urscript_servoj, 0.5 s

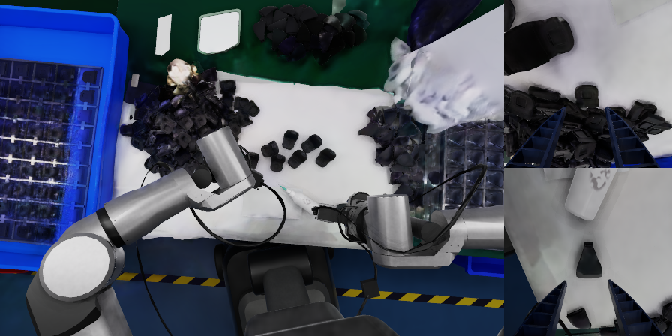R joints -46 -70 68 -138 123 -86 101, 188 -232 49, -3 -7 -100, 94 -35 0, 55. L joints -87 36 -93 -85 -105 -72 -35, 414 99 49, 13 16 -98, -78 62 0, 53. Camera 341 15 798, 4 0 -100, -21 -98 0
servoj([-0.7985, -1.2161, 1.1836, -2.4149, 2.1417, -1.4958, 1.7659]) # right
rq_move(118) # right
servoj([-1.5220, 0.6253, -1.6167, -1.4781, -1.8274, -1.2552, -0.6024]) # left
rq_move(123) # left

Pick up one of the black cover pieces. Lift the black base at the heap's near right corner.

servoj([-0.8309, -1.2235, 1.2150, -2.4160, 2.1369, -1.4850, 1.7771]) # right
rq_move(121) # right
servoj([-1.5154, 0.6147, -1.6327, -1.4617, -1.8347, -1.2362, -0.5947]) # left
rq_move(125) # left
